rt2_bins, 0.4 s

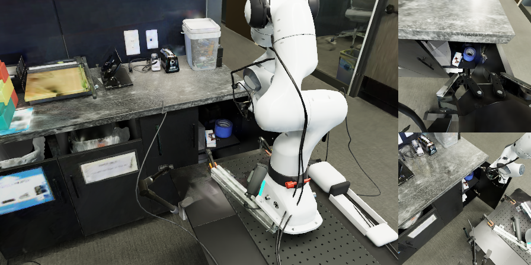R 600 -148 332, 69 3 -72, 11 -99 7, 51. Camera -589 482 1097, 78 -25 -57, -30 -95 0

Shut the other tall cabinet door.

0 84 56 153 129 142 121 111
